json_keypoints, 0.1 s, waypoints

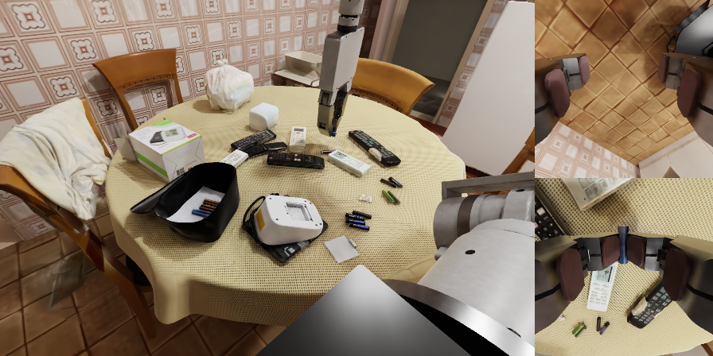R 491 -624 64, 3 -2 -100, 25 -97 3, 17. L 439 433 -68, -8 -3 -100, -67 -74 7, 102. Base. Head -38 39. Camera 44 -36 451, 62 -48 -63, -61 -79 0
{"right": {"points": [487.7, -621.2, 183.5, 486.3, -606.2, 63.0, 495.4, -641.5, 64.0]}, "left": {"points": [448.7, 436.7, 52.0, 398.7, 388.1, -63.2, 480.2, 478.4, -72.1]}, "base": [0.0, 0.0, 0.000], "head": [-0.657, 0.676]}

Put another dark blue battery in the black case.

{"right": {"points": [517.0, -381.7, 233.3, 517.3, -367.8, 112.7, 531.4, -400.8, 114.3]}, "left": {"points": [449.1, 437.1, 51.7, 399.2, 388.4, -63.5, 480.6, 478.9, -72.3]}, "head": [-0.651, 0.676]}
